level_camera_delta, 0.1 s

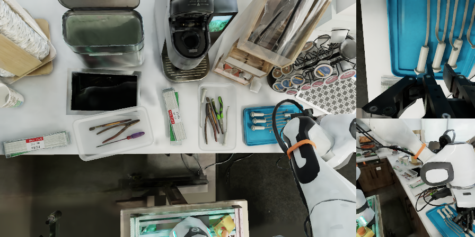R 654 803 28, 26 96 6, -12 -3 99, 21. Camera 891, 16 98 6, 99 -16 0

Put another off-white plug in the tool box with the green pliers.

R514510493497508501501
